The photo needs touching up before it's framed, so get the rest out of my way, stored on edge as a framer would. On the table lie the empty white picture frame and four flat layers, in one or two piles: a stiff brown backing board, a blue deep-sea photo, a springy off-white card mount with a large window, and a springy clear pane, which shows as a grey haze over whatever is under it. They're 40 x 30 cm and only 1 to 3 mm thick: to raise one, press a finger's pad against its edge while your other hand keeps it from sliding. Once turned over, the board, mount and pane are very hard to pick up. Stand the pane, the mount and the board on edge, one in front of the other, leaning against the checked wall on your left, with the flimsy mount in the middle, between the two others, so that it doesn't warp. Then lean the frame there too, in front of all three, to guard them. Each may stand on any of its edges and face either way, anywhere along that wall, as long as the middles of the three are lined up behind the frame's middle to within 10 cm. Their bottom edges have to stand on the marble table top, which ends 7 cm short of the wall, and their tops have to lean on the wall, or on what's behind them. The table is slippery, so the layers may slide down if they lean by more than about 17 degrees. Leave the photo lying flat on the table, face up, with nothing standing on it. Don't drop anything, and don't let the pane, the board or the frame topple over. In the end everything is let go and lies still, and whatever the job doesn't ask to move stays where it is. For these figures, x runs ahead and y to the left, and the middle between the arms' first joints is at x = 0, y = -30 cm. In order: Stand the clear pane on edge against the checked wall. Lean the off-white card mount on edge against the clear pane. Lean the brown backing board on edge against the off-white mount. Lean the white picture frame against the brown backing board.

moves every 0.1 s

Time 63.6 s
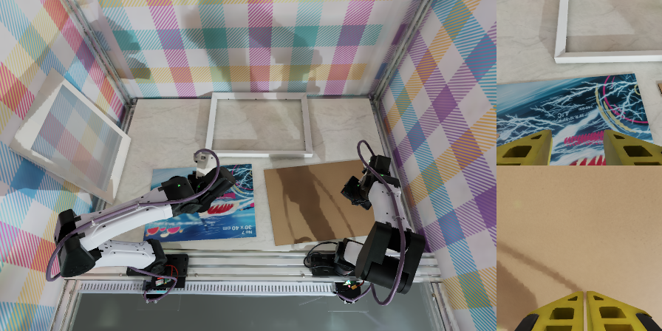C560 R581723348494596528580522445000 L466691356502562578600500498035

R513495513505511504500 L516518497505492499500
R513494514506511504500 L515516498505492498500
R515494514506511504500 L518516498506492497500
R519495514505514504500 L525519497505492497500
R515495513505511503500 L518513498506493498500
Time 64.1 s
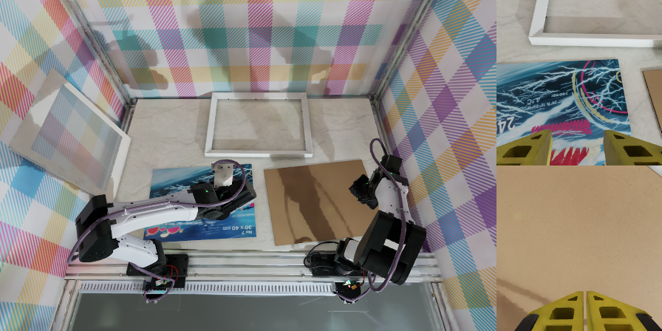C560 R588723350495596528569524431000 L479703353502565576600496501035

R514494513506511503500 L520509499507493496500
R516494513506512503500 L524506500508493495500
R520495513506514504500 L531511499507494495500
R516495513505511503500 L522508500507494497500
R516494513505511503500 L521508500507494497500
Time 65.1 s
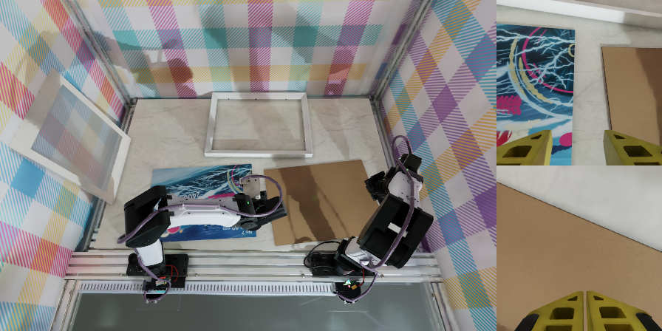C560 R602723353498596529545527415000 L502718350505566575599484507035

R522496513505515503500 L530516498506495497500
R517496512505512502500 L521513497506496499500
R520496512505514502500 L516515498506496499500
R524497513505516503500 L515517499506495498500
R524497512505516503500 L515517499506496499500
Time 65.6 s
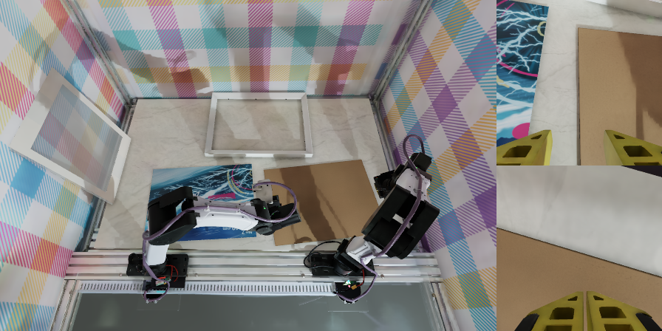C560 R610723355500595530529528408000 L512727349507566575597479509035

R522502512505515502500 L508521498506497501500
R518505511505512502500 L501518499506497501500
R515506510504510501500 L498514500506497502500
R512507510504507500500 L495511500506497503500
R508507510505505499500 L492510499506498504500
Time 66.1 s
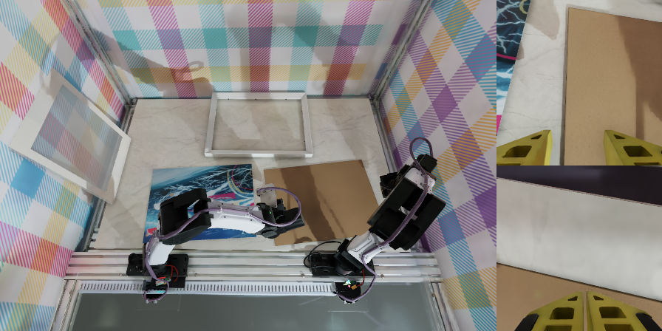C560 R615727357501595530517529406000 L516733349508565575596476510035

R506508509505504499500 L491508499506498504500
R504509507504503499500 L490508499506498505500
R501511503503503500500 L487509498505498507500
R499514501502502501500 L486509498505498507500
R498515500 L486508498505498507500
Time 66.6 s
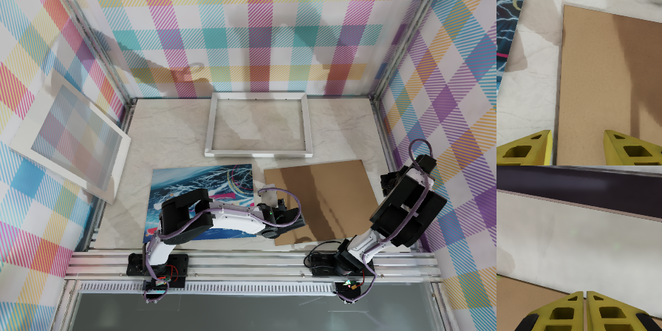C560 R617729359503595532516531406000 L517733349510565575596474510035

R498514500 L486507498505498507500
R498510500 L485507498505498508500
R498507500 L485507497505498508500
R498505500 L486506498505498507500
R497505500 L488502500504498506500
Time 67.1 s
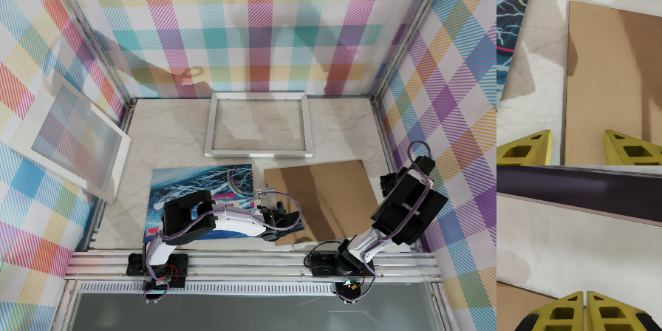C560 R617731359503595532516531406000 L516735348508564577596476510035

R496506499 L491499502503498504500
R496505499 L494498502502499503500
R498502501 L496499501
R499500502 L497500500
R500499502
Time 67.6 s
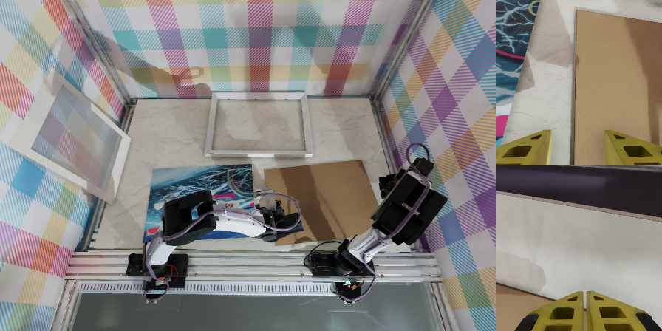C560 R616732359503594533514532407000 L514735349505561579597478511035

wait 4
R499501499 L501501500
R499502499 L501502500
R500505499 L501505500
R500507499 L501507500
R500509500 L502510500
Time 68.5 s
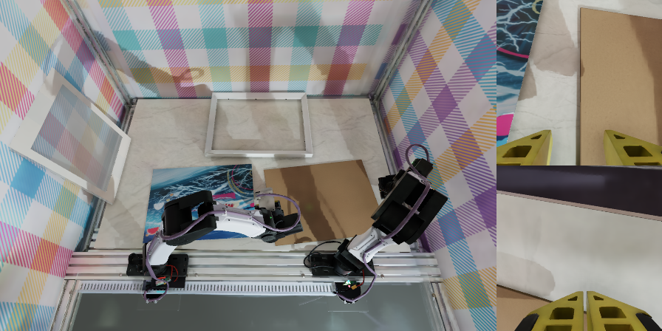C560 R616733359502594533514533407000 L513736349504562579597480511035

R500510500 L503512500
R500509501 L504512501
R499508501 L505510501
R497506500 L507506501501500496500
R493506498499500500500 L507505501500500496500
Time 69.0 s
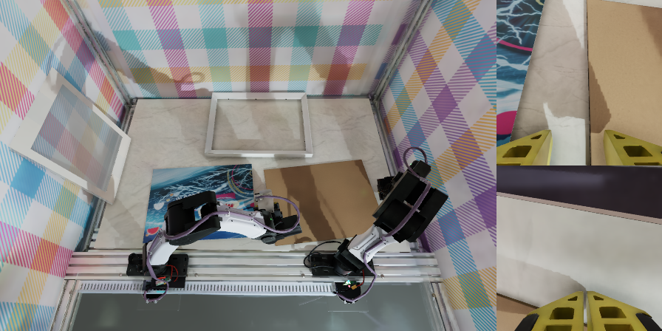C560 R616736359503594534514534407000 L512739349503562579598482511035

R489507495498500502500 L507505501500500496500
R485508492496500502500 L507505501500500497500
R482508490496499503500 L507505501500500497500
R478509489495498504500 L506505500500500497500
R475509488494498504500 L506505500499500497500
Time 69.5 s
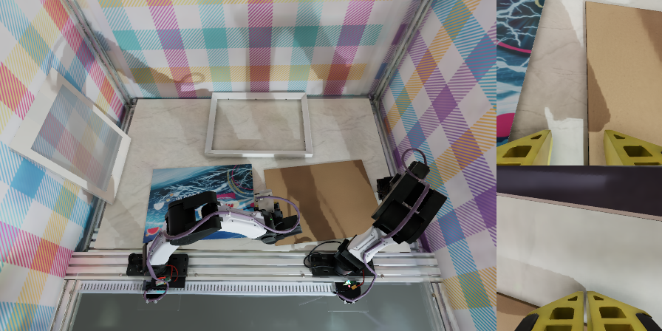C560 R615736359504593536513536407000 L512739349503560580598481511035

R473510487493498505500 L506505499498501497500
R472510485492498506500 L505505499498501497500
R472511483492498506500 L505505498498501498500
R471512481491498506500 L503506498497501498500
R470512479491498507500 L502506498
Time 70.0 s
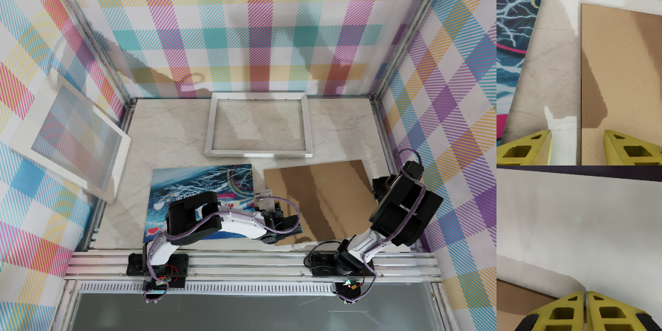C560 R611736360503593537514536408000 L513739350504560580597479511035

R469513479490498507500 L502505498
R469513477490499508500 L502505498
R471513478489499507500 L502505497
R472514477489499507500 L504505498
R472514476489498508500 L506504498
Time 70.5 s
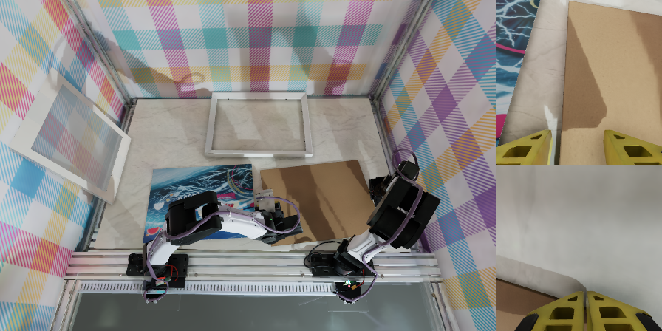C560 R608736359502593537513537408000 L513739350504560580597479511035

R473514476489498507500 L507504498
R473514475488498507500 L510503499
R473515475488498508500 L511502499
R475515475488498507500 L510502499
R475515475488498508500 L511501499
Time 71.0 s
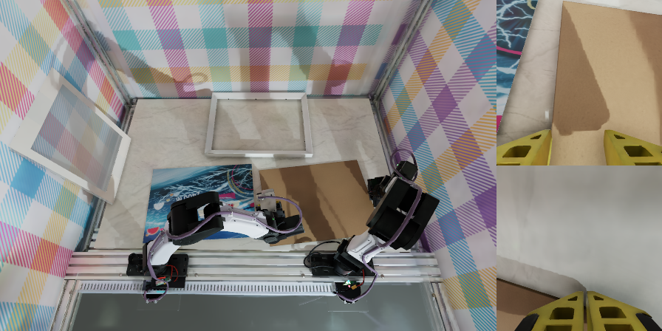C560 R607736359502593537513537408000 L514739350503559580598481511036

R475515475488498508500 L512501499498501498500
R474515475488498508500 L512501499498501498500
R475515475488498508500 L512501499498501497500
R474515475488498508500 L512500498497501496500
R474515475488498508500 L512500498497501496500
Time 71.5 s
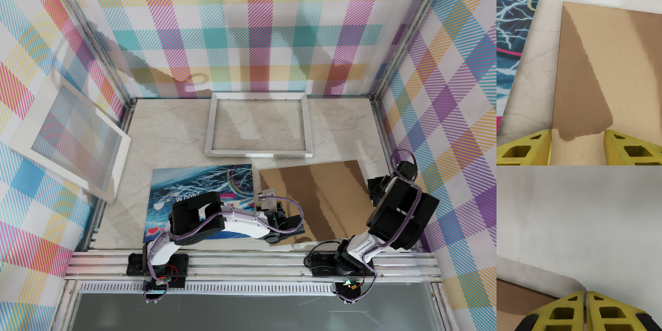C560 R607736359502593537513537408000 L514739350502559581598482511036

R474515475488498508500 L512500498497501496500
R474515475488498508500 L512500498497501496500
R474515475488497508500 L512500498497501496500
R474515475488497508500 L512500498497501496500
R473515474488497509500 L515499498497501494500
R471516472487497510500 L518497497497501491500
R468518468485497512500 L524493497497502486500
R465519464483496514500 L530490496498502482500
R463520462483496515500 L532486496498502479500
R462520461482496515500 L535482496498503477500
R462520461482496515500 L535478497499503476500
R462520461482496515500 L535475497499502476500
R462520461482496516500 L535470497499502476500
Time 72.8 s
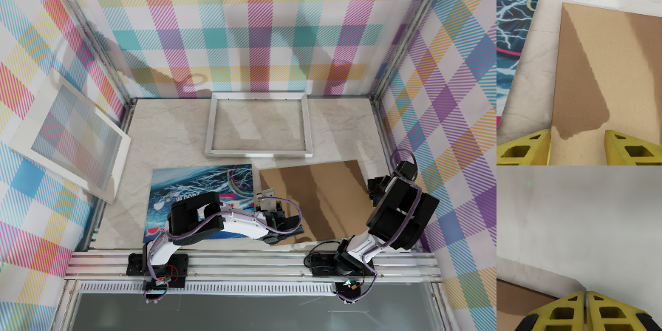C560 R607736359502593537513537408000 L514739350503558581597480511037

R462520461482496515500 L535466497499502476500
R462520461482496515500 L535461497499502474500
R462520461482496515500 L535456497499502473500
R462520461482496516500 L535448497500502472500
R462520461482496516500 L535441498501502471500
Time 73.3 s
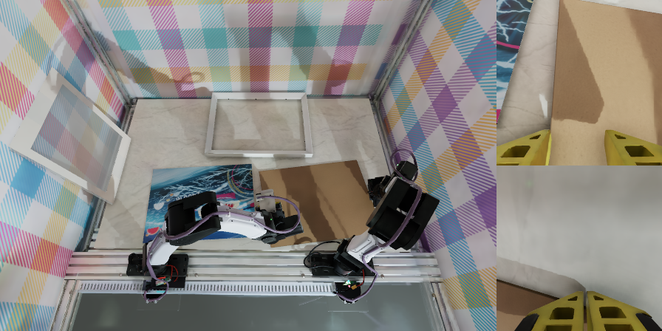C560 R607736359502593537513537408000 L515738349506561579597477510037

R462520461482496515500 L535430499503501469500
R461520461482496515500 L535433501504501470500
R461520461482496516500 L535427501504501469500
R461520462482496516500 L535436501504501471500
R461520462482496516500 L536429501504501469500
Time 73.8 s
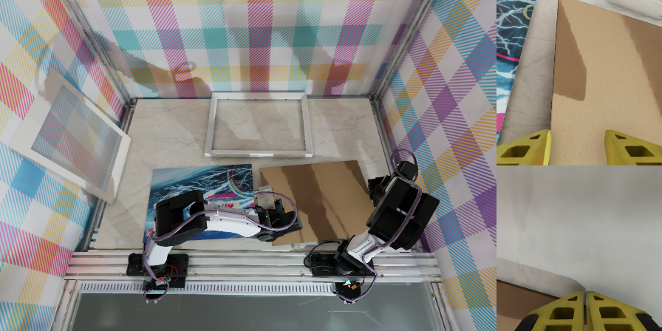C560 R608736359503593537512536408000 L515730348511561578595470510037

R460520462482496516500 L535435501504501471500
R460520462483496516500 L535428500504501469500
R460520462483496516500 L534434500504501471500
R459520462483495517500 L535428500504500469500
R459520462483495517500 L534434499504500471500
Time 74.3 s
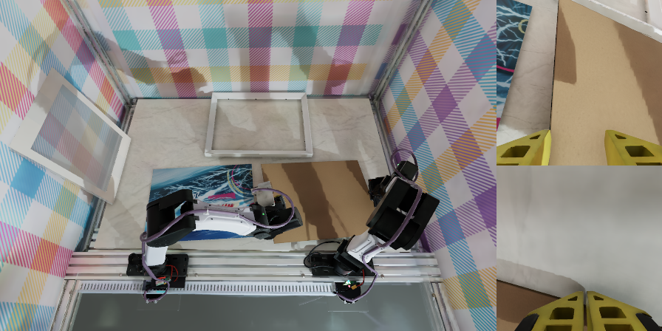C560 R608736359504593537512536407000 L517722349516559579592462510037

R459520462483495517500 L535427499505500469500
R459520462483495517500 L535431499504501471500
R459520462483495517500 L534435499504501472500
R459520463483495516500 L536428500505500471500
R459520463483495516500 L535432500505500473500
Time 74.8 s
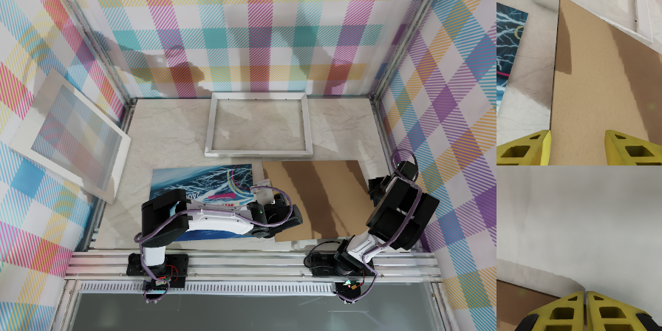C560 R608736359503593537512536407000 L517718349518558580590458510037

R459520463483495516500 L535433500505500473500
R459520463483495517500 L536426500506500470500
R459520463483495517500 L536429499505501471500
R458520463483495517500 L535432499505501471500
R458520464483495516500 L538426499505500470500
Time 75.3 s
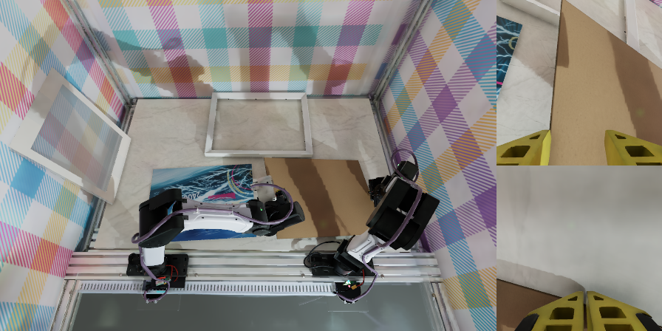C560 R608736359504593536512536407000 L519712350519555582589455510037

R458520464484495516500 L537432498505501471500
R458520464483495516500 L536436497504501472500
R457520464484495517500 L537433497504501471500
R457520464484495517500 L535436496504501472500
R457519465484495516500 L537430498505500471500
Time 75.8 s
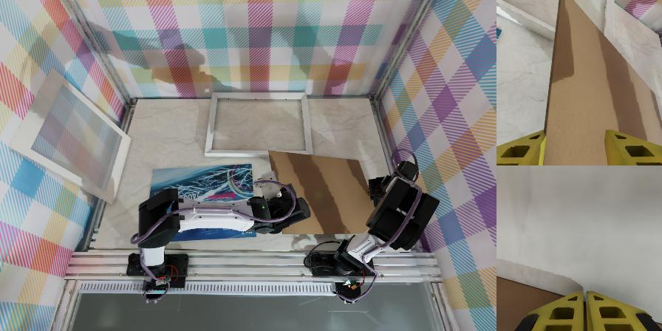C560 R608735359503593537512536407000 L525703350524550583583445509037

R458519465484495515500 L533430500506499473500
R460519466484495514500 L531429503506498475500
R460519467485496513500 L531431505507497477500
R460519467485496513500 L531437505507497479500
R460518468485496513500 L529447504507497482500
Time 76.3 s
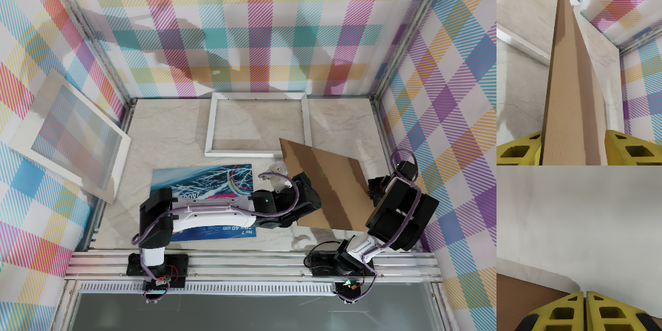C560 R608735359504593537512536408000 L535685352533541585570429508037

R460519468485496513500 L522463503505497487463
R460519468485496514500 L518474502504497491463
R459520466485495515500 L512482501504497493484
R458521465484495515500 L505492501504498499500
R460519466485495515500 L500498500503498501500
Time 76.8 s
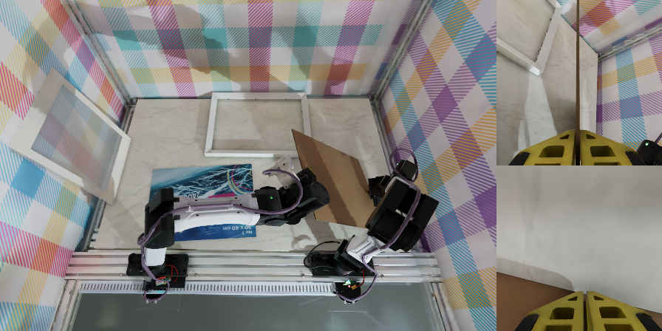C560 R608735359505593538513537408000 L541677352536536586561421507003

R462517467485496515500 L500498500503498501500
R471509471486496513500 L499498501503498501499
R480500475488496511500 L499497501503498502499
R490490480490497508500 L496493501503498501499
R500482487493497505500 L493490501503498502499
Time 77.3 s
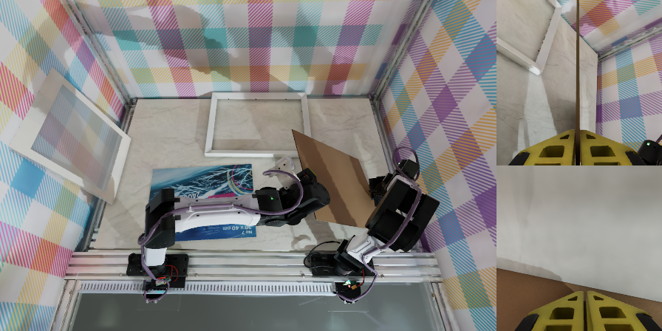C560 R608734358502594534511533406000 L541677352536535586561421507003

R506477493496497502500 L491487502503499502499
R515471501499497498500 L485480503503499502499
R522467508502497495500 L479474503503498502499
R517473507502497495500 L476471503503498502499
R509481504501496497500 L475468503503499502499
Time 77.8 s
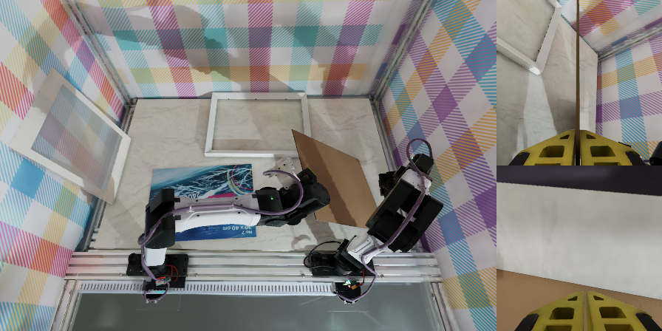C560 R614726359503594534511533406000 L541677352536535586561421507003

R502489500499496498500 L473466503503499502499
R501490500500497498500 L473465502503499502499
R503489501500497498500 L474465503503499501499
R503489502501497498500 L475465503
R503489502501497498500 L475464504
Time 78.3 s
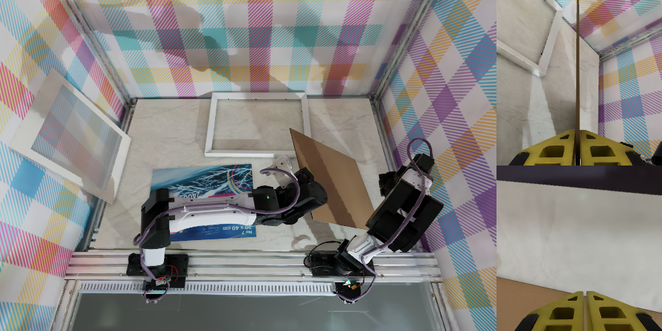C560 R613726358502594533511532406000 L539676352536536586563422507003

R503489502501497498500 L476465504502498499499
R503489502501497498500 L477466505502498499499
R502491502501498498500 L478467505503498498499
R501493501 L479467505503498498499
R500496500 L480467505503498498499
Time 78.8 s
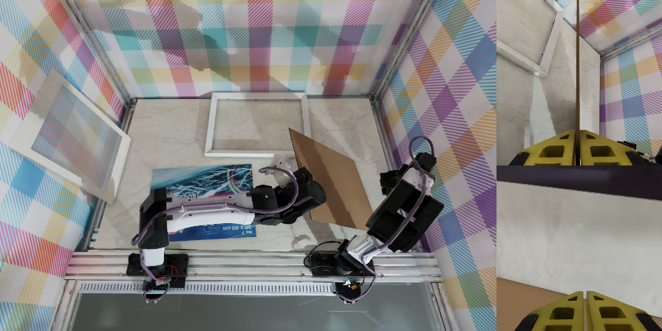C560 R614725358502594533513532406000 L538675352535537586563423507003

R500496500 L480468505503498498499
R501497501 L482469504503498498499
R501498501 L487474503503498496499
L494479502502498494499
L499485502502498493499
